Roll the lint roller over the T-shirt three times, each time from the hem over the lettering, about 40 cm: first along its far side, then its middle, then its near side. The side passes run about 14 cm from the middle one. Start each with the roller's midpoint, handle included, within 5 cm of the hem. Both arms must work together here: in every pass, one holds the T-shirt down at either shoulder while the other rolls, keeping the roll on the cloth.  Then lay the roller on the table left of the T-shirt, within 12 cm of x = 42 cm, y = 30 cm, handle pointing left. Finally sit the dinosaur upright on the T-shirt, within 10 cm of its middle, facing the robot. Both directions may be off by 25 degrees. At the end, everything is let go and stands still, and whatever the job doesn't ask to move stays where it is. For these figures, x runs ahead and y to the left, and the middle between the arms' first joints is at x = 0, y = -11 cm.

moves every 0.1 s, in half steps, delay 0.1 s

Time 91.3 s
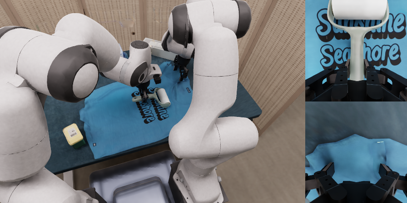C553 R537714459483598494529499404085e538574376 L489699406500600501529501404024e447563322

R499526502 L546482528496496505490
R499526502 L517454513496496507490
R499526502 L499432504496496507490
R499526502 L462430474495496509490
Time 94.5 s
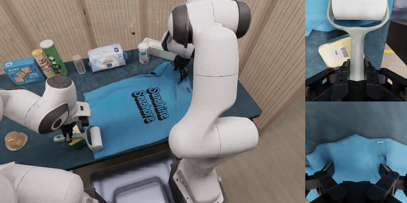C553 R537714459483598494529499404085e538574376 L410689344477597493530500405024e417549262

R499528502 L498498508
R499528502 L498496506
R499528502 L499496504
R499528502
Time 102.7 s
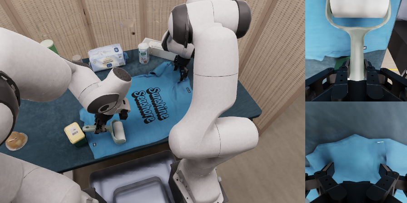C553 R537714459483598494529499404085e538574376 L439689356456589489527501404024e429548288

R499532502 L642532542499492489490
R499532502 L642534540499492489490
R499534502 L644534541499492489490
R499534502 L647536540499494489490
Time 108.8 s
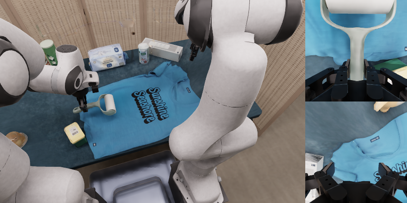C553 R551662450488599501477498403085e544551341 L411691385494600495529497404024e422550301

R553406426494550492500 L318508515509502492490
R564438419495552490500 L318516508509502492490
R574464412495552490500 L317520504506502493490
R582486406493552489500 L318524502506500495490
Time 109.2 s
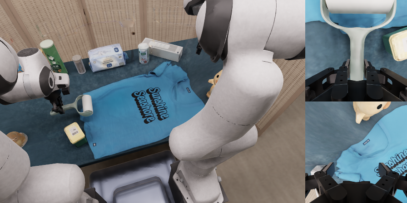C553 R559650442491600502456498410085e548548329 L388691382499600498529498404024e416550302

R588498401493552489500 L315526503506500495490
R588502399495552490500 L337532508505500497490
R588502401495550490500 L355538511505502497490
R583502404497550491500 L396548519
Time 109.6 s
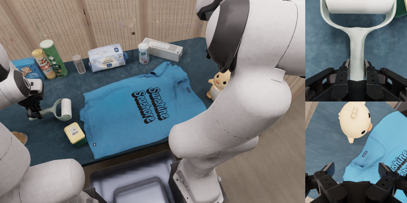C553 R572649430495600501434498425085e550547319 L364694377503600500529499404024e410553306

R579500409497548491500 L429556527
R565500421498540493500 L457560531
R550498436498532493500 L473562534
R532498455497522495500 L480554534
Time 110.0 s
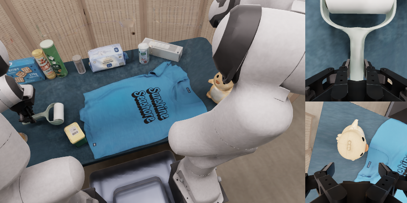C553 R584649419498600501419499441085e551547310 L355701375505600500528499404024e405556313

R517500470497514495500 L478544533
R510500480497508495500 L474528530
R506502485497504495500 L474516530
R506500487497502495500 L474508530
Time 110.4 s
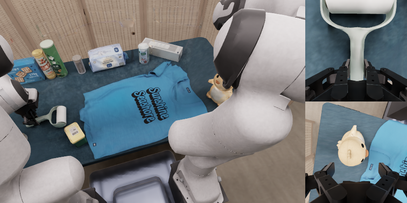C553 R586649416499600501415499447085e551547307 L356707376505600499528498404024e403559318

R505500489 L476504531
R507500490 L477504529
R505500491 L477504529
R502500492 L481506523
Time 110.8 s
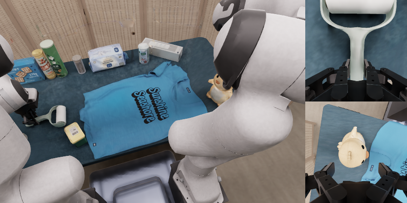C553 R587649415500600500415500447085e551548307 L354708377504600500528499404024e403560318

R501498496 L487506517
R501498498 L493506508
hold
hold
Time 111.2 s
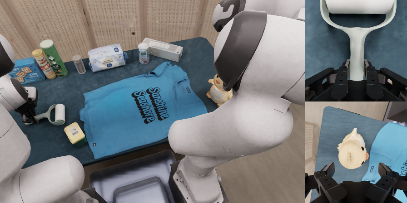C553 R587649414501600500415501448085e551548306 L352708380503600501528500404024e402561320

hold
L501498496
L501498496
L501498496
L503498497
L502498499
L502498499
L502498499
L502498499
L502498499
L502498499
L502498499
L502498499
L502498499
L502498499
L502498499
R502502501 L502498499500500500528
R501504502 L503498497500500500528
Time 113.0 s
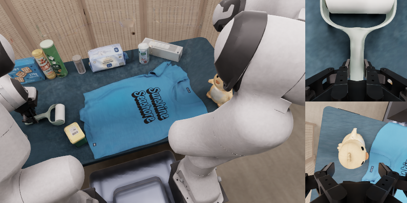C553 R587649414501600500415500448085e551548306 L352709380503600501528500404024e402561320

R505516504500502500500 L503498497500500500528
R508528507 L502498499500500500518
R512548510499504502500 L501496498500500500509
R516566515 L500494500
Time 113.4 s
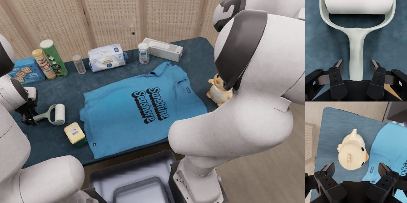C553 R587650414500600499414500448085e551548307 L352708380503600501528500404052e402561320

R513578519 L500480500
R509582517 L500466500
R502580515 L501438498
R498578514 L502416494
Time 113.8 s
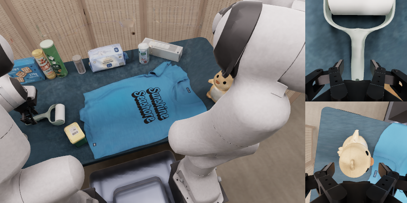C553 R590659414501600497414500450085e551547313 L352706380503600502528501404052e403560318

R497572512505502504500 L503394490
R497568512505502504500 L503382488
R499558510506500502500 L504382487
R499548510506500502500 L504386487
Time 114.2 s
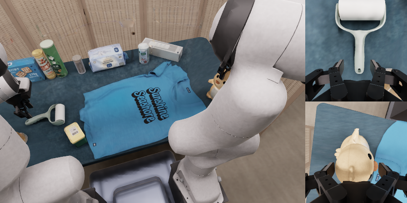C553 R590669415501600497413499450085e552547320 L352692381503600503528502404052e406555310

R499534510506500502500 L504408487494498500500
R497522510505500504500 L504428487494498500500
R497514510507500504500 L502456488494498500500
R498510508507500504500 L499476489494498500500
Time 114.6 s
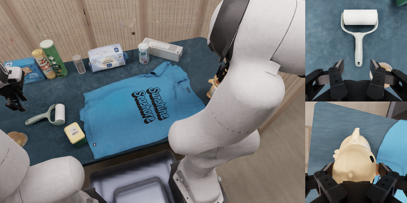C553 R590673415501600497413499450085e552548323 L353678381503600504528503404052e410551300

R500510508508500502500 L497492491492498500500
R498510508506500502500 L497500491492498500500
R498508506 L497500491492498500500
R499506502 L494500492492498500500
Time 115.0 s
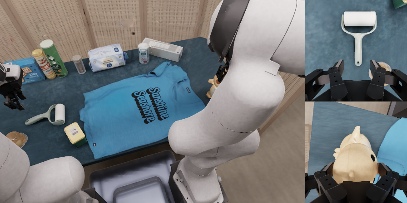C553 R589673416501600499413500450085e552548323 L353676380504600504528503404052e411550298

R499504502 L494500492494498500500
L495500496
L494498500
L495498503
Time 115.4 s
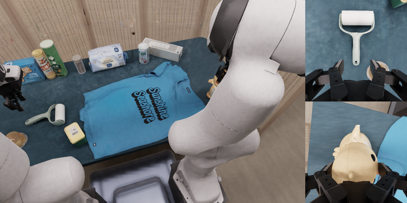C553 R589674416500600500413500450085e552548324 L353676379504600502529501404052e411550298

L496498505
L496500505
L497502503
L498504501
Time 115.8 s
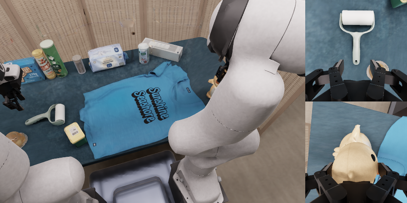C553 R589674416500600500413500450085e552548324 L353675379504600501529500404052e411550298

L498504499
L498504499
L498504501
hold
hold
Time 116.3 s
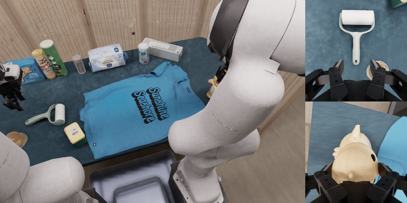C553 R589674416500600500413500450085e552548324 L352676379504600501529500404052e411550298

hold
hold
hold
hold
R500500500500500500460
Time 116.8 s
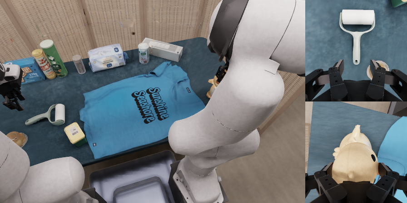C553 R589674416500600500413500450085e552548324 L352676380504600501529500404052e410550299

R500500500500500500460
R500500500500500500460
R501500498500500500460
R499502498499500502460
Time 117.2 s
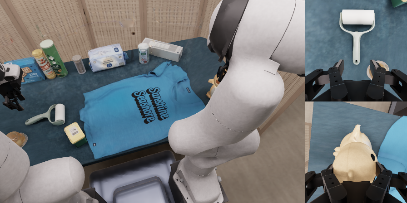C553 R589674416500600500413500450069e552548324 L352676380504600501529500404052e410550299

R499502496499500502460
R499502496499500502460
hold
hold
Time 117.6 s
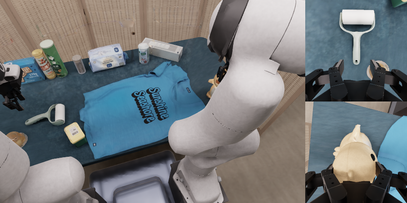C553 R590674416500600500413500450069e552548324 L352676380504600501529500404052e410550299

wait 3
R499500498
R499490498
R499480498
R490460497498496499490
R483438495498494499490
R451428496501482498490
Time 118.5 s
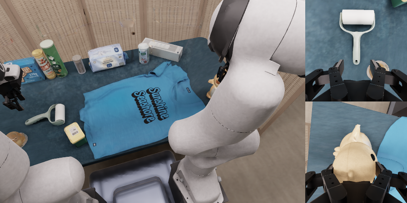C553 R589673415499600499413499450069e552548322 L352676380504600501529500404052e410550299

R423422500503470497490
R384432497503456497490
R353450488503446497490
R335466480504438495490
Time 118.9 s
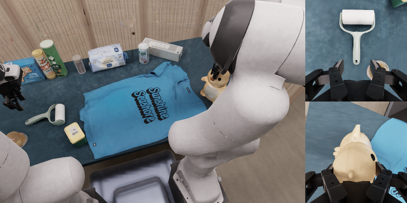C553 R577666415498600498422497438069e550547315 L352676380504600501529500404052e410550299

R328474476504434495490
R330476475504434495490
R332476477506434495490
R333474480505434497490
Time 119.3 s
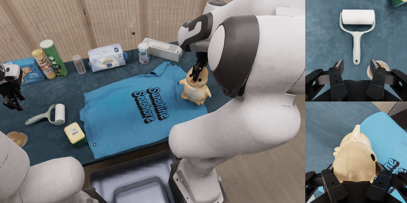C553 R551665413499600498446497416069e549547308 L352676380503600501529500404052e410550299

R330474481504434499490
R328474482504436501490
R328476482504436501490
R327476484504436501490
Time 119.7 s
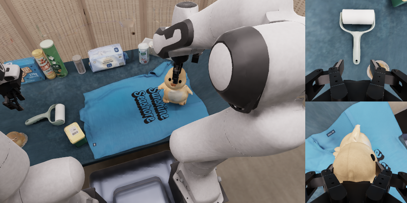C553 R525664409500600498477498403069e548547307 L352676380503600501529500404052e410550299

R328476490504436501490
R336482497504440501490
R346488506502444499490
R379504514502458499490
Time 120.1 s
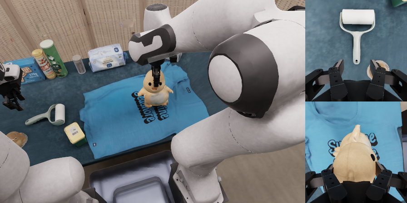C553 R500663404500600499510499400069e547547308 L352676380503600501529500404052e410550299

R407518518502468501490
R441530524502482501490
R463534525504490501490
R474530524
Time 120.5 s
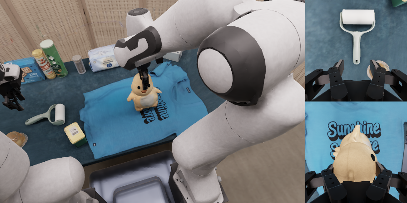C553 R489667403501600498525498403069e542547315 L352676380503600501529500404052e410550299

R479524523
R480516519
R482508518
R483502516
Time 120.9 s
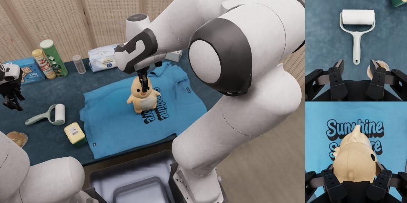C553 R488673404501600497526497404068e540547319 L352676380504600501529500404052e410550299

R483498516
R483498516
R483498516
R483498516
R483498516
R486498512
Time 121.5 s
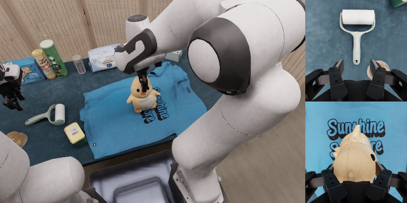C553 R487673404501600499526498404068e540547320 L352676380504600501529500404052e410550299

R491498508
R494496507
R496496505
R499496504
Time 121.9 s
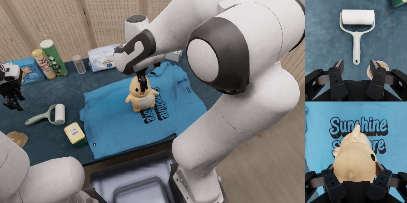C553 R486673405500600500527500404068e539547320 L352676380504600501529500404052e410550299

R501496504
R501498502
hold
hold
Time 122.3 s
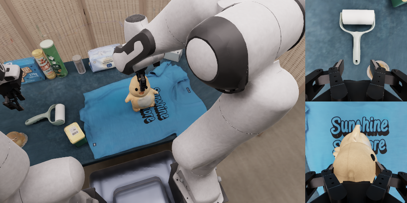C553 R485673406500600500528500404068e539547321 L352676380504600501529500404052e410550299

R502498499
R502498499
hold
hold
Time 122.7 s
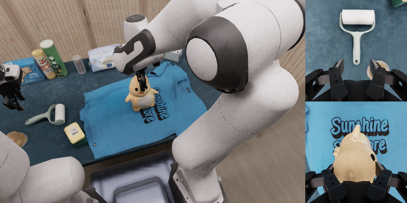C553 R485673406500600501527500404068e539547321 L352676380504600501529500404052e410550299

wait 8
R502498499498500499517
R502498499498500499517
R502498499498500499517
R502498499499500502511
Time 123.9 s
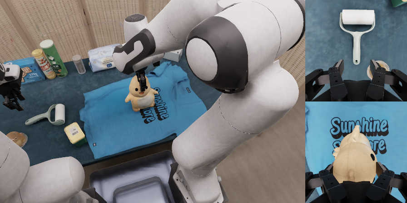C553 R485672406501600500527500404078e539547321 L352676380504600501529500404052e410550299

hold
hold
hold
R501502496
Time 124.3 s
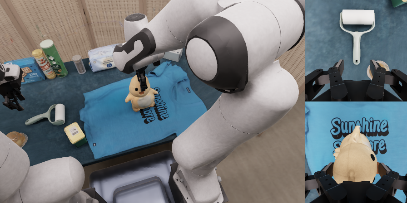C553 R486672406501600500527500404085e539547321 L352676380504600501529500404052e410550299

R499502496
R499502496
R499502496
R499502496
R499500496
hold
R501488498
R500478500
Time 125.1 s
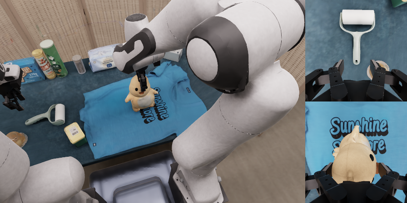C553 R486672406500600500527500404085e539547320 L352676380504600501529500404052e410550299

R500450500
R500428500
R499402502
R496386505
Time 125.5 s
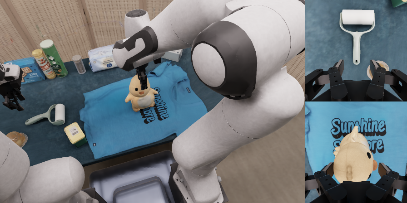C553 R486666405500600500527500404085e541547316 L352676380504600501529500404052e410550299

R496382505
R496386507
R498406508
R498426508
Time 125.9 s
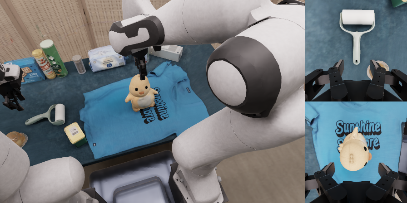C553 R486650405499600501527501404085e546547309 L352676380504600501529500404052e410550299

R500456508
R500476508
R499490510
R499496510
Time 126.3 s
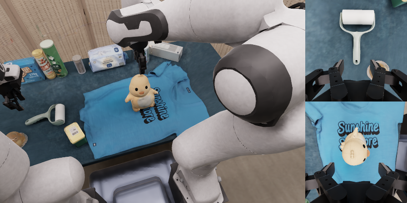C553 R486643404499600501527501404085e548547305 L352676380504600501529500404052e410550299

R499496510
R499496510
R498496512
R498498512
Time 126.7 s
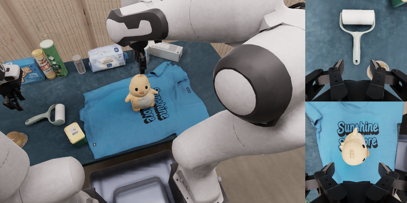C553 R486642404499600500527501404085e548547306 L352676380504600501529500404052e410550299

R497502510
R498504506
R499504504
hold
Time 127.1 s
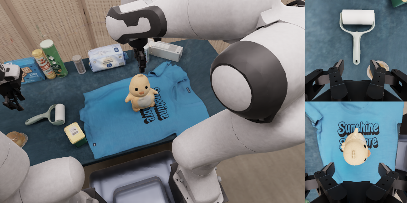C553 R486642406499600500527500404085e547547307 L352676380504600501529500404052e410550299

hold
hold
hold
hold
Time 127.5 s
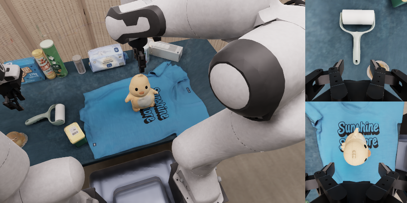C553 R486642406500600499527500404085e546547308 L352676380504600501529500404052e410550299

hold
hold
hold
hold
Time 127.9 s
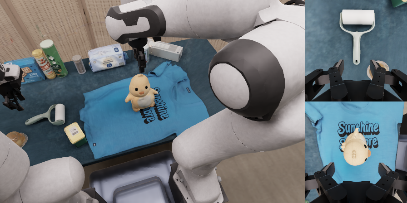C553 R486642406500600499527500404085e546547308 L352676380504600501529500404052e410550299

hold
hold
hold
hold
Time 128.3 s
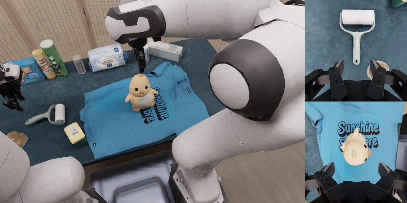C553 R485642406500600499527500404085e546547308 L352676380504600501529500404052e410550299

hold
hold
hold
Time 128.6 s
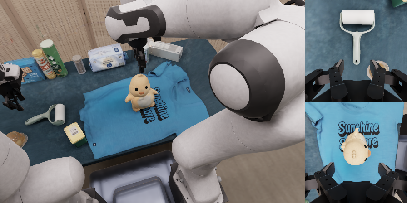C553 R485642406500600500527500404085e546547307 L352676380504600501529500404052e410550299

hold
hold
hold
hold
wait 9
done
